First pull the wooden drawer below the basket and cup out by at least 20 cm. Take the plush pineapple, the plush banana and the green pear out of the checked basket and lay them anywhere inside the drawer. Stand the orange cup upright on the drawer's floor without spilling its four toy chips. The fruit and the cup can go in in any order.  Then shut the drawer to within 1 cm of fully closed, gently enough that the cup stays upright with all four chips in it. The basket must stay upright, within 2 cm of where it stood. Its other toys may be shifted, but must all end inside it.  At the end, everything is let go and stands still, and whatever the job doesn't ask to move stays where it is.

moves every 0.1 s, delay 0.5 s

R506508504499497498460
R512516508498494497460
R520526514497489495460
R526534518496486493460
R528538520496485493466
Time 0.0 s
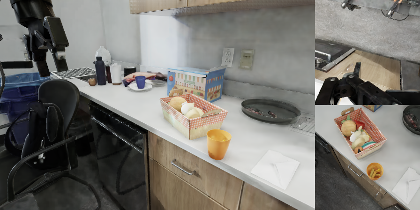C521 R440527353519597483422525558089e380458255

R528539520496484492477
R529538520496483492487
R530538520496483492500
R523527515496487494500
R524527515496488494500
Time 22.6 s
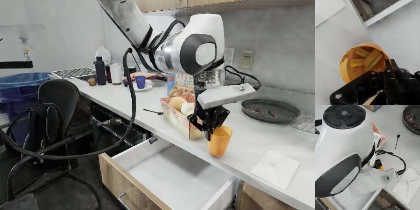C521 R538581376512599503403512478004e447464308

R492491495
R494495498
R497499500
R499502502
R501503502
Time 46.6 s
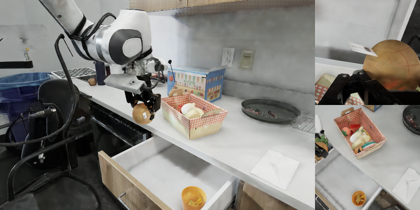C521 R486577406504598518418493556067e429456307

R501545493502507500490
R501536492501506499490
R502538493501506499490
R503540495500505499490
R503541496500504499490
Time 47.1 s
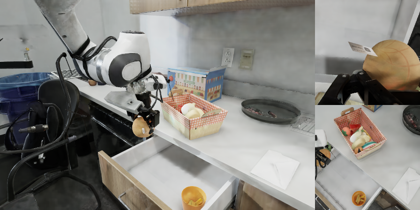C521 R485591406504598520421491560067e434460312

R503545498500504499490
R505547502500503499490
R506539503
R507537504
R507532504
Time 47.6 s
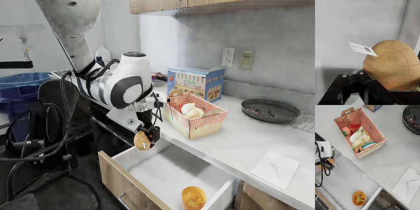C521 R486605405504598522424489564067e440465318

R506525503
R505522503
R504519502
R504516501
R503511500
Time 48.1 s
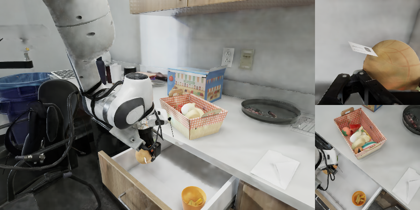C521 R487620406504598522425488565067e446474325

R502509499
R502508498
R501509498
R501507497
R501508497
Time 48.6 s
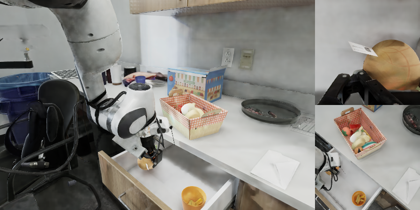C521 R488628407504598522425488565067e450480329

R501508497
R501506497500501498521
R501504497500501498521
R501502497500501498521
R501500497499501498513
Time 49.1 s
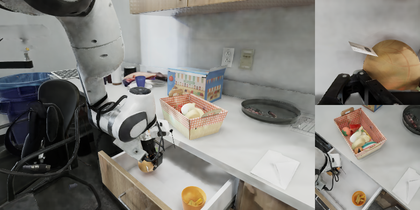C521 R488631407504597522425488565067e451482331

R501500497
R500500497
R499499498
R499499498
R499499497
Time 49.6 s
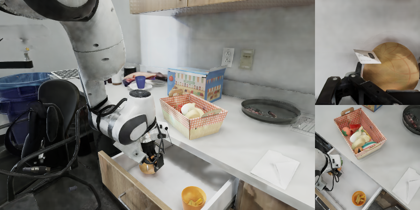C521 R489633408504597522425488565086e451483332

R499499497
R499499497
R498499497
R498499498
R498499498
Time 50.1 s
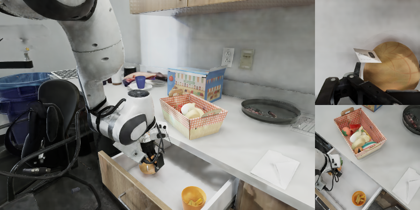C521 R489633407506597522426490566088e450483332

R499498499
R499498499
R500498500
R500498500
R500498500
hold
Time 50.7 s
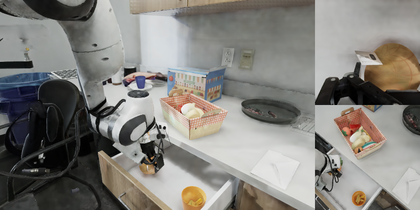C521 R489633407506598521426490566088e450483332

hold
hold
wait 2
R499487497
R498474494
R496457491
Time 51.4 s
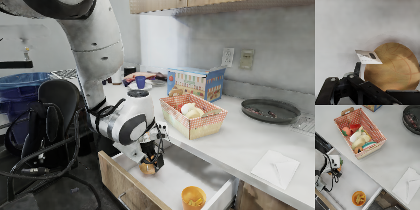C521 R489633407506597522426490566088e450482332

R493446488499501502500
R490433487497503503500
R488423487495505504500
R493417487494507504493
R497415488494508504493
R503416489494508504494
R507418489494508504500
R514420492494508504500
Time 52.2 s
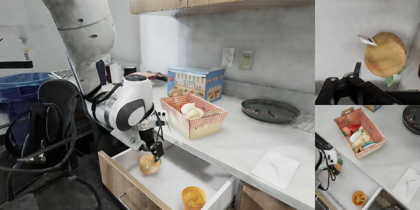C521 R489618405507598521426491567088e444473325

R518421496495508504500
R529429507495508504500
R539436516495508505500
R545458526495507504500
R548478532496505504500
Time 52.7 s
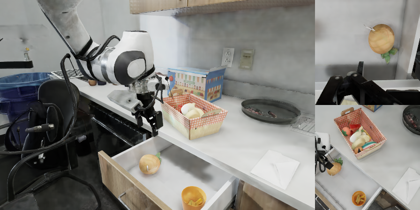C521 R490587401506599513433494574081e432459311

R549495537496504504500
R540506534496503503500
R541510535497502503500
R542509537497502503500
R544507537497502503500
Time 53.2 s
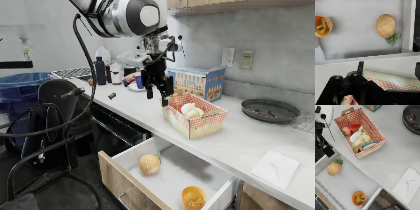C521 R500560401504600507440497580080e429456306

R544506537497502503500
R541507535498502502500
R535508531498502502500
R530509527
R525508524
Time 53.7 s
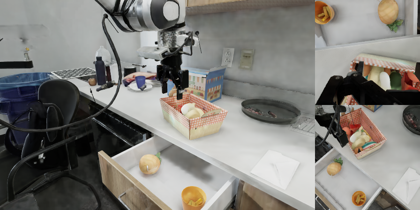C521 R512559410503600503443499582080e439463316

R522507521
R517507516
R514506514
R513507513499500502500
R513506513
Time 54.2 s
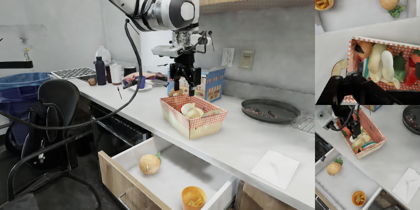C521 R524559418502600501445500584080e447474325

R511507511
R511508511
R511508511499501502500
R510507510
R508507509
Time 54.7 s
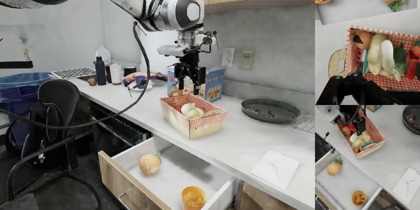C521 R528559421502600501446501584080e451480329

R506508508
R504508506
R503507505
R503507505
R503505505
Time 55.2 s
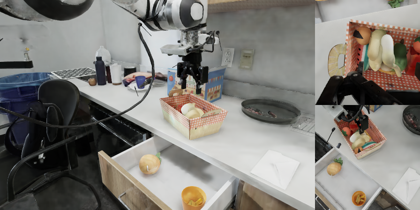C521 R531559423501600500447501585080e453485331

R503502505
R502499504
R500497503
R499497502
R498498501
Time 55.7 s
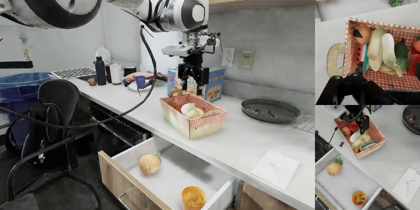C521 R531561424500600499447501585080e454487332

R497499500
R497501500
R497501500
R497501500
R498501499
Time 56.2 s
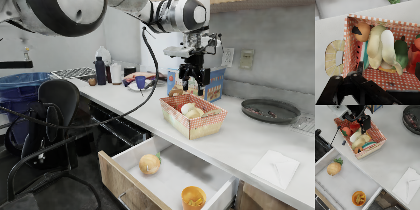C521 R533561425500600499447501585080e455490334

R498501499
R498501499
R498501499
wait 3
R500498499
R500498499
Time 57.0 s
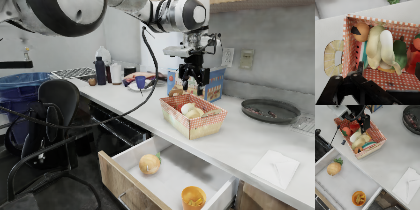C521 R532561425500600499447501585080e455490334

R500498499
R501510498
R501522498
R502536497501499500500
R503545496
R503546496
R504544498
R504537500
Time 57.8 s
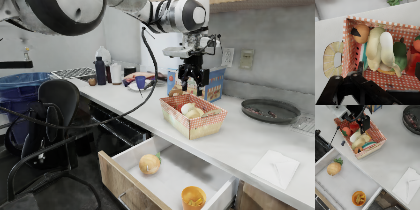C521 R532562425500600499447501585080e455489333

R504532502
R505526503
R506522504
R506515504
R507510504
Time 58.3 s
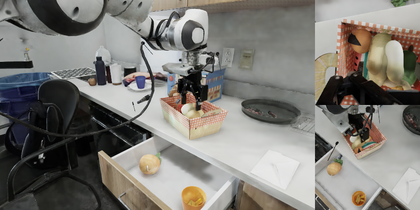C521 R531577423499600499446501584080e456490333

R507506504501500499460
R507505504501500499460
R507505504501500499460
R507505504501500499460
R506505504501500499460
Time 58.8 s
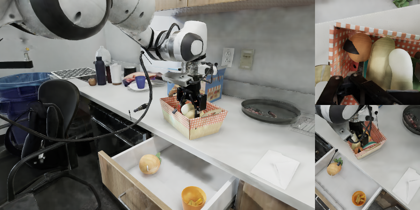C521 R531585423499600499446500584080e456491334

R505504503501500499460
R504502503500500499460
R503501503500500499460
R503501502
R502501502
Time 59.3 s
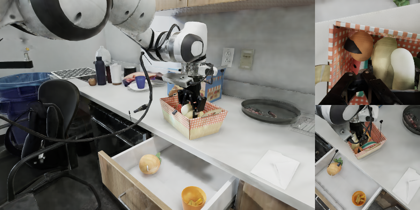C521 R531585423499600499446500584055e456491334

hold
hold
R500489499
R499478499
R497462497
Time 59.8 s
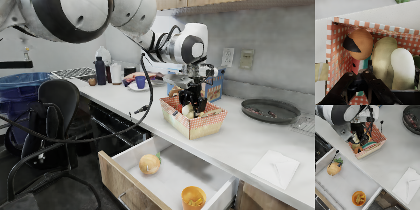C521 R532586424500600500446500584055e457492334

R494448494
R490434490
R487424487
R486432486
R486444487
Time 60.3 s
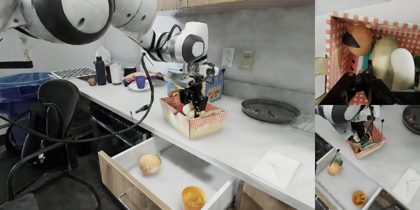C521 R533584425501600501446499584054e457492334

R487466489498500502490
R489482490498500502490
R490492492498500502490
R491495492498500502490
R491495492498500502490
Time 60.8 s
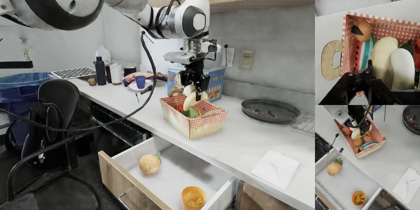C521 R533563425502600502446500584054e455487332

R491495492498500502490
R492495493
R493495495
R495496496
R496498497
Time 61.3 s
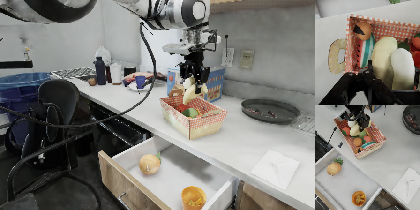C521 R532558424502600502446500584054e454485331

R498500497
R499501498
hold
hold
R502501501
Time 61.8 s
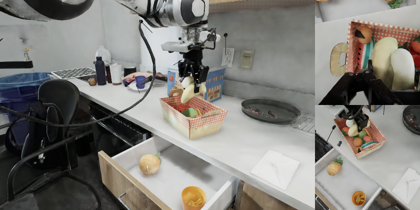C521 R531557422500600500446500584054e453484330

R502500502
R502500502
R502500502
R502500502
R502500502
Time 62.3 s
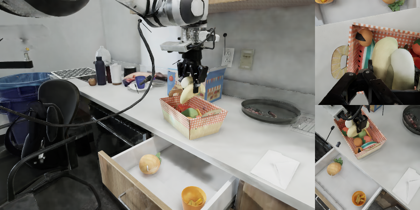C521 R530557421500600499446500584054e453483330

R501500502
R501500502
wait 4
R491501491500499499490
R482500482501498498490
R472499470502497498490
R464497460502496497490
R459495453502496497490
R465496460501496498490
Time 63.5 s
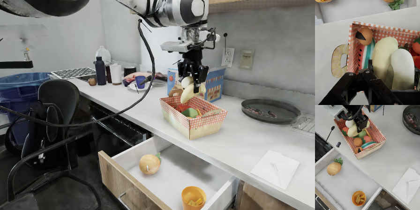C521 R530557422500600500446500584054e452482329

R464497458501495497490
R465498459502495497490
R463499456502494496490
R471498464502495497490
R471503463502495496490
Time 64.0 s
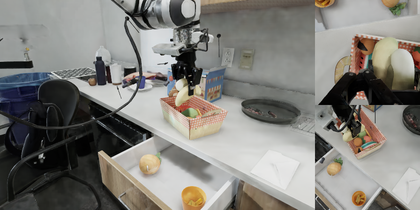C521 R523557415504600503445499583054e445471321

R471508464503494496490
R469513462503494495490
R475524468503494495490
R482533475503494495490
R489540481503494495490
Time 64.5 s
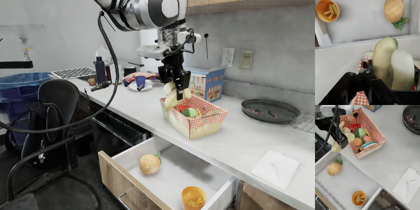C521 R512557403507600506442499582053e435459310

R496531488502495496490
R500532493501495496490
R504534498501495496490
R507541501501494496490
R508534502501495497490
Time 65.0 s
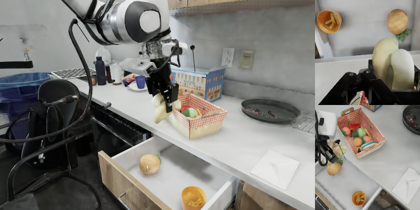C521 R503565394511599510439499579053e427454302

R509538503501495497490
R509540503501495497490
R509545503501495496490
R509536503500496497490
R510539503500496497490
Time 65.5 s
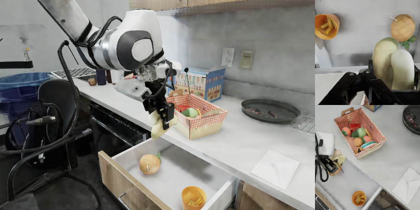C521 R501579390514598513437499577053e429455303

R511540504501497497490
R511546505501497497490
R509536504
R509539506
R510540508
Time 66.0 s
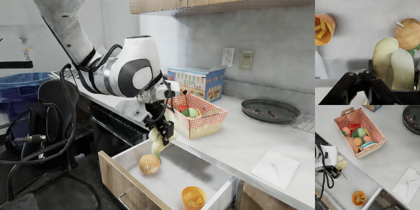C521 R501593390516597516434499575053e435459309

R511536509
R512537511
R513535512
R513530512
R513527512
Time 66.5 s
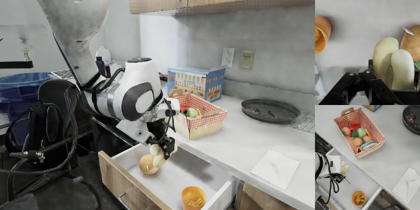C521 R501607389517597517432499573053e441464315

R513523512
R512521511
R512515510
R511514509
R510513509
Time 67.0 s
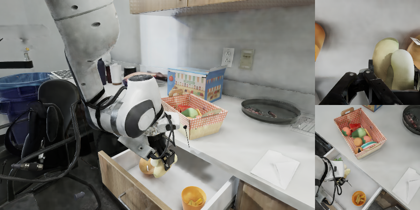C521 R502618390517597518432498573053e446470321

R510513508
R509511508
R509512508
R509513508
R510511507500499497521
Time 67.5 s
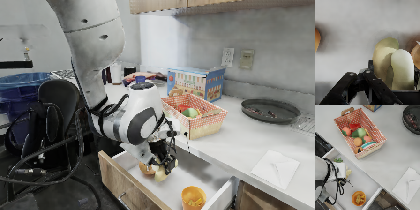C521 R503623390517597518432498573053e448474324

R510509507500499497521
R509507507499499498521
R508506507499500498513
R508505507
R507505506
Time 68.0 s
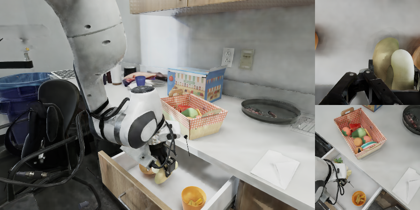C521 R503626391517597518432498573053e449476326

R505504504
R503503502
hold
hold
R499499498
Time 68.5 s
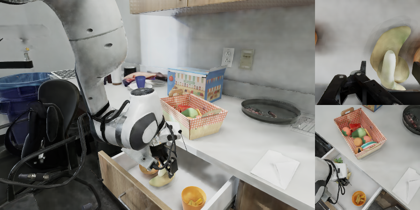C521 R504627392518597518432499573073e449478327

R499498498
R499498498
R499498498
R499498498
R499498498
